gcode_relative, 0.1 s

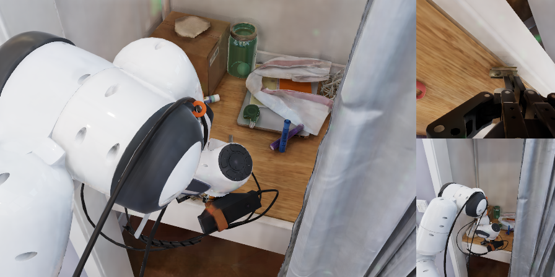R 537 88 25, 21 45 -87, -91 42 0, 8. Camera 59 -275 877, 56 37 -74, 55 -83 0

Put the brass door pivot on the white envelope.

G91 G1 X0.9 Y0.0 Z18.0 A0.0 B0.0 C0.0 S0.2
